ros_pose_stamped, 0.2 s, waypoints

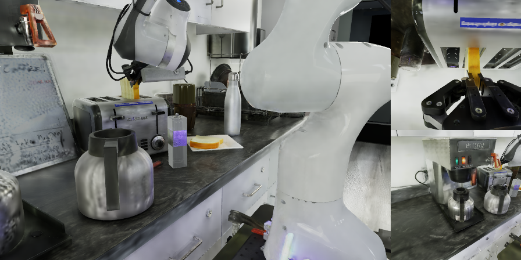R 612 -201 239, 74 -28 -62, 34 94 -1, 12. Camera -99 511 313, 54 -81 -23, -83 -55 0
pose: {position: {x: 0.6116, y: -0.2011, z: 0.2390}, orientation: {x: 0.154, y: 0.886, z: -0.081, w: 0.429}}
gripper: {position: 0.0122}

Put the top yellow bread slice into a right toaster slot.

pose: {position: {x: 0.6166, y: -0.2002, z: 0.2290}, orientation: {x: 0.156, y: 0.882, z: -0.078, w: 0.438}}
gripper: {position: 0.0003}
